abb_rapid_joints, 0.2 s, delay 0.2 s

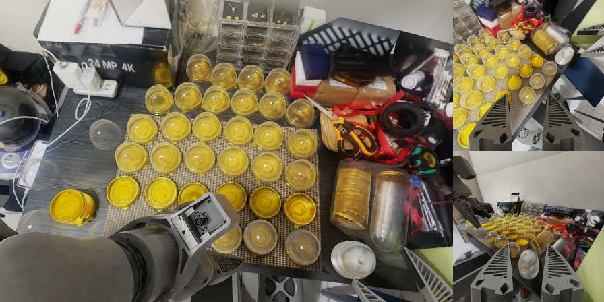R joints -154 -26 39 -140 35 -10 29, 360 -283 111, 82 42 -38, 46 -89 -1, 92. L joints -3 49 89 -126 -126 58 43, 418 -14 118, 23 -35 -91, -83 -56 0, 98. Camera 365 -18 611, 38 -2 -93, 0 -100 2
T_ROB_R: MoveAbsJ [-153.8,-25.8,38.8,-139.6,35.4,-9.6,28.8], vmax, fine, tool0;
T_ROB_R: g_MoveTo 91.5;
T_ROB_L: MoveAbsJ [-3.2,49.0,89.2,-126.4,-126.2,57.6,42.8], vmax, fine, tool0;
T_ROB_L: g_MoveTo 97.9;

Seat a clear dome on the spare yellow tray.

Stop;
